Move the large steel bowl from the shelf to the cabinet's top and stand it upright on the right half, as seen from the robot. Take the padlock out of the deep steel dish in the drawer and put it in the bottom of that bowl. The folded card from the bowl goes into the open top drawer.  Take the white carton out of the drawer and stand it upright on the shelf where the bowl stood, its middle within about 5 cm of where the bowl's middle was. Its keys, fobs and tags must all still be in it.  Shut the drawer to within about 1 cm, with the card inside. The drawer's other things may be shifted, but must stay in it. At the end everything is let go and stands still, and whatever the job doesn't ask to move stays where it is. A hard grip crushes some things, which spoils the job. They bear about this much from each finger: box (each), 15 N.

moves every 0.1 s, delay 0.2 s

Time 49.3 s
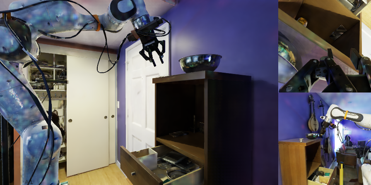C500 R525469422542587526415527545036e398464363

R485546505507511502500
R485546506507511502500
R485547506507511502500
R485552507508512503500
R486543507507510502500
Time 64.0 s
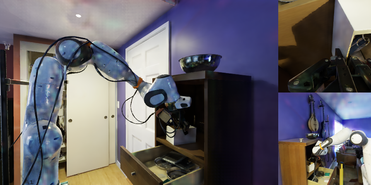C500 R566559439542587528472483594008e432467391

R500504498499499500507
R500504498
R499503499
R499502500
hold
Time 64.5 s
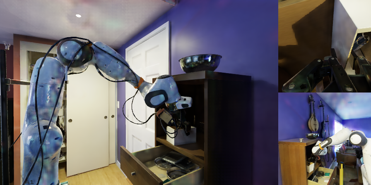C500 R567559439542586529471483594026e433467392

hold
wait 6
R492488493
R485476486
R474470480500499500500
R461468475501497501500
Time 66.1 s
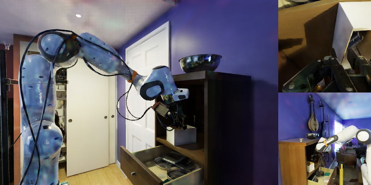C500 R558548431541586530465485593026e422463381

R454501478499490502500
R452502478499491503500
R450504479498492504500
R446507477496492505500
R454505481497494504500
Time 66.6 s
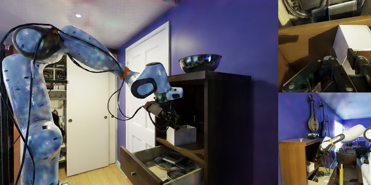C500 R546549424536588532457485589026e413462372

R453507482496495504500
R451510483495496505500
R447514482493497506500
R456511485495499505500
R455511485495500505500
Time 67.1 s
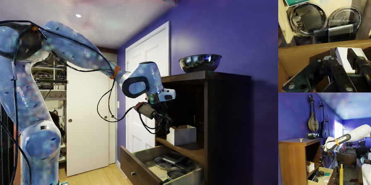C500 R532552417529591529452488587026e404463365

R453512483494501505500
R449514481492502506500
R456510484494502505500
R456510484494502505500
R454511483493502505500
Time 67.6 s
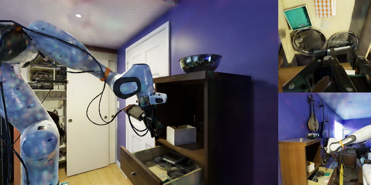C500 R519557412521595522450491586026e395465362

R450514480492502506500
R458511484493502505500
R458512483493502504500
R456514482493502504500
R452517480492503505500
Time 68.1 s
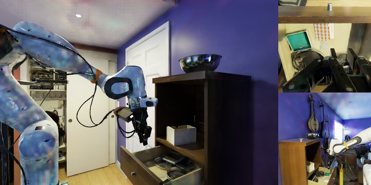C500 R505562407514598515449494586026e386467359

R460513483493503504500
R467521486494503503500
R474527488494503502500
R478532489495503503500
R483531491495503502500
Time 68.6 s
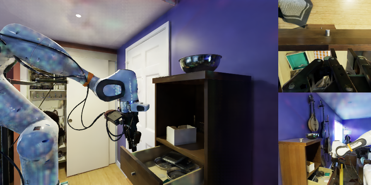C500 R493568403507599508449497586026e379470358

R491527494496503500500
R497524496497503499500
R501521497498503499500
R502518497498503499500
R502515497498503499500
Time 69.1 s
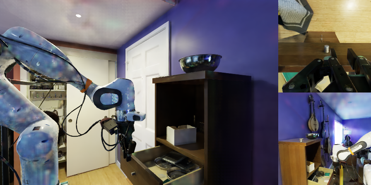C500 R487577401504600505449498586026e380469359

R502514497498503499500
R502513497498503499500
R502513497498503498500
R502511497498503498500
R501508497499503498500
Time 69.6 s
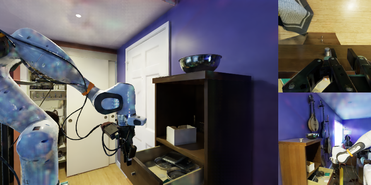C500 R488582401503600504449498586026e383468361

R500505497499503499500
R500503497499503499500
R500503497499503499500
R500503497499503498500
R500503497499502498500
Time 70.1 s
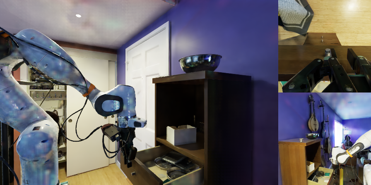C500 R488584401503600504449498586026e385467362

R499502498
hold
hold
hold
hold
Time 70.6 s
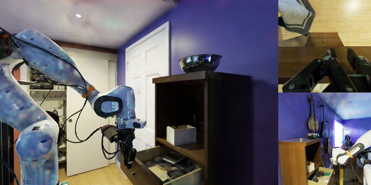C500 R488585401504600503451500587026e385467362

hold
hold
hold
hold
hold
hold
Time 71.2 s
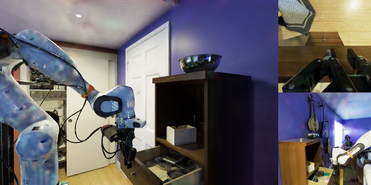C500 R488584401505600503451500587026e384467362

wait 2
R508500504
R515500508
R526500514500500499500
R536500520501500498500
R544501526501501497500
R550502530502501495500
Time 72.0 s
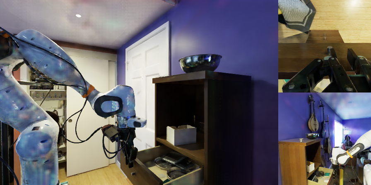C500 R491584402507600503451501587026e386467363

R552502532502501494500
R554502533503501494500
R554502534503501494500
R551502533503501494500
R552502534503501494500
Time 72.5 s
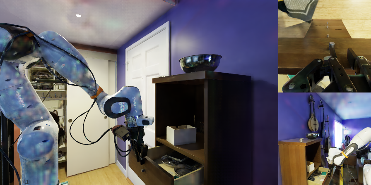C500 R504584408515599504451504587026e397463368

R553502535504501494500
R551502533504502494500
R553502534504502494500
R551503533503502494500
R548503532503501494500
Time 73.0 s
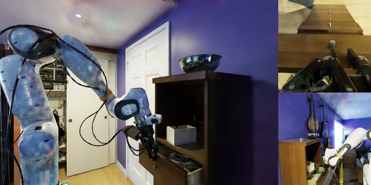C500 R519583417525597507451506587026e409462375

R538504526503501496500
R533504523503501497500
R528504521502501498500
R525504519
R524504518
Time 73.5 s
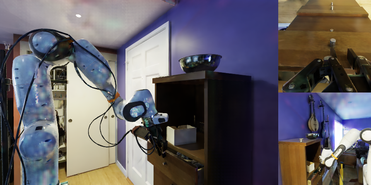C500 R531583423532594509452508587026e419463381

R522504517
R520504516
R519504515
R519504515
R519504515
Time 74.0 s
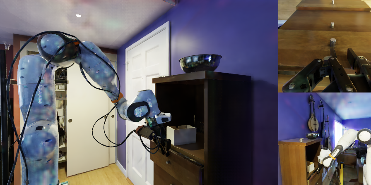C500 R536583426533594509452508587026e422463384

R517504514
R514504512
R511504511
R509505510
R508505509
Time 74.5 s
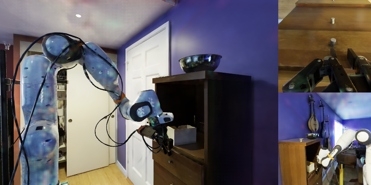C500 R539583427533594509453508588026e425464385

R507505509
R507504509
R506503507
R504502503
R504499502
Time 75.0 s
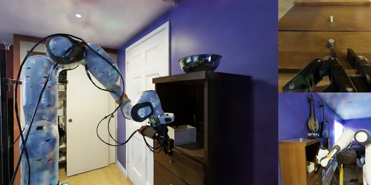C500 R540585430532594510453507588026e427464387

R504497501
R504496501
R504496501
R495494496
R486492491
R475485484501500499522
R463479478501500499522
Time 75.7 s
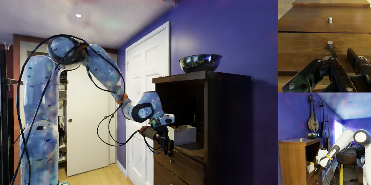C500 R540585430531595510453507588026e427465387

R459478476501500499519
R450474469500500499534
R444471464499500500526
R444472464498500500539
R446473466499501500532
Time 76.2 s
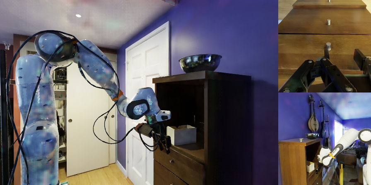C500 R534579427532594512453506588051e419463382

R457482473499501500523
R467491480498501500514
R476499484498501500506
R482503486
R485505487497502500500
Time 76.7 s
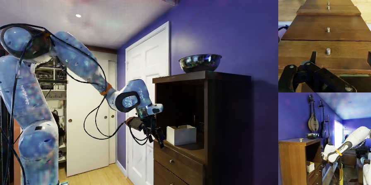C500 R524571421532594513452505588086e404462372

R486504487497502500500
R487502489
R490499493
R494498497
R497498499
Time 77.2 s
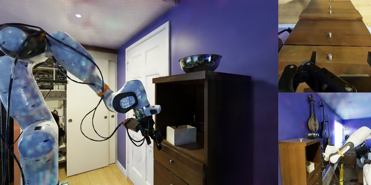C500 R520572418532594510453506588086e402462371

hold
R502501501
R503501501
R503501501
R503501501
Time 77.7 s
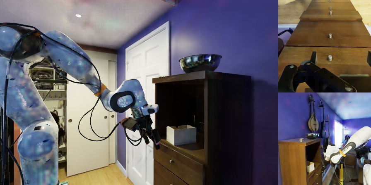C500 R519571417533594510453507588086e399463370

R503501501
R503501501
R503501501
R503501501
R503500501
R503499501
R503499501
R502499501
hold
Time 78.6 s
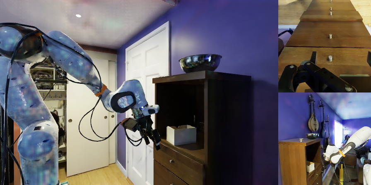C500 R519572417532594510453507588086e400463370

hold
hold
hold
hold
hold
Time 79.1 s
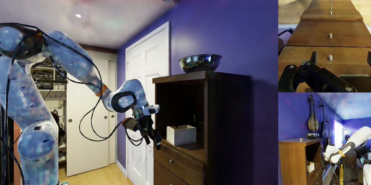C500 R520572418532594510454507588086e400463371

hold
hold
hold
hold
hold
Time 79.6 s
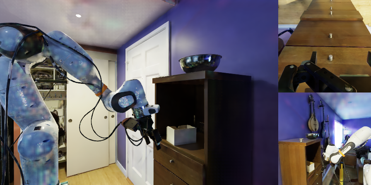C500 R520572418532594510454507588086e400463371

hold
hold
hold
hold
hold
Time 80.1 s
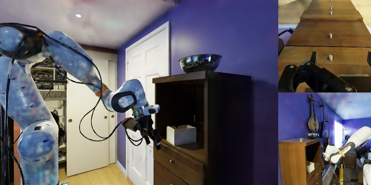C500 R520572418532594510454507588086e400463371

done
